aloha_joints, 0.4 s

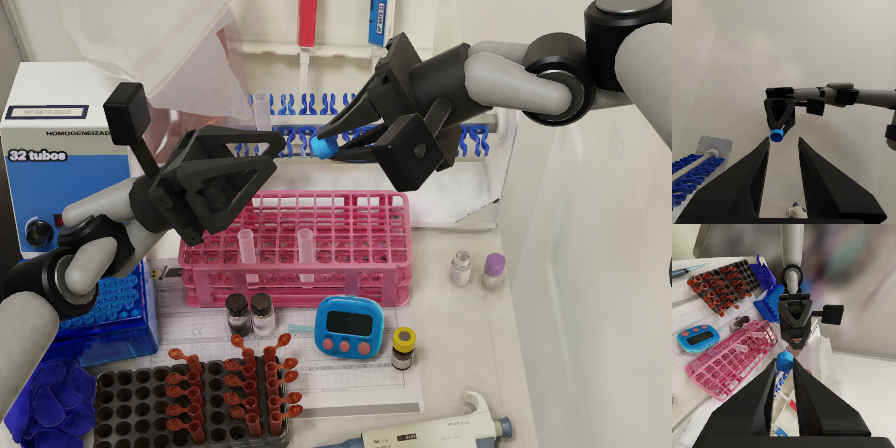R joints -88 18 -100 -34 19 -71 -20, 529 -37 264, 10 81 -58, 38 51 77, 19. L joints -32 24 -32 -69 74 -2 -87, 529 24 251, -8 -84 54, -95 23 22, 35. Camera 13 -6 786, 63 -4 -78, -6 -100 0
[-0.552, 0.423, -0.550, -1.202, 1.300, -0.038, -1.512, 0.39, -1.542, 0.308, -1.751, -0.587, 0.338, -1.239, -0.353, 0.22]

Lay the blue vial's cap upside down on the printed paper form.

[-0.555, 0.428, -0.555, -1.215, 1.300, -0.031, -1.496, 0.40, -1.528, 0.270, -1.707, -0.530, 0.202, -1.304, -0.220, 0.10]
